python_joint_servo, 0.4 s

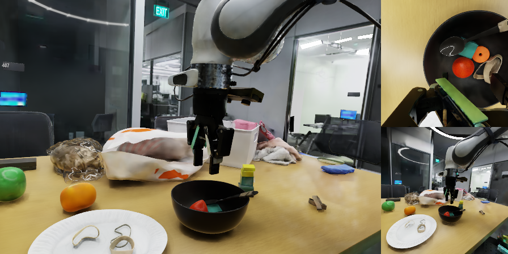R joints 14 -26 -6 -148 -6 124 -59, 393 47 127, 0 -2 -100, -95 33 -1, 55. Camera 97 478 279, 62 -77 -13, -77 -63 6
arm.servo_j([0.246, -0.446, -0.107, -2.587, -0.109, 2.166, -1.034])
arm.gripper.move(0.055)

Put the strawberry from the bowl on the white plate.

arm.servo_j([0.263, -0.427, -0.109, -2.598, -0.088, 2.196, -1.047])
